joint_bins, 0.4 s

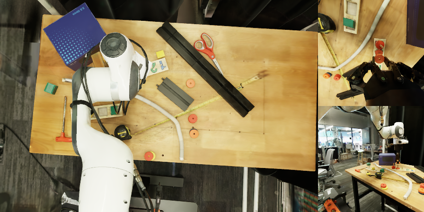R joints 6 42 1 -80 -3 121 72, 726 76 84, 0 -2 -100, 90 43 -1, 35. Camera 547 -51 1023, 6 1 -100, 12 -99 0

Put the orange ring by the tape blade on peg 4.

131 128 124 129 132 128 126 0
